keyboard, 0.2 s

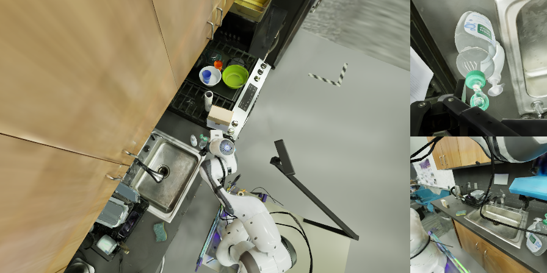R 9 1061 240, -24 94 24, -71 -1 -70, 89. Camera 1466, 0 96 27, 100 0 0

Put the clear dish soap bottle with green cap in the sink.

> d3 f1 w12
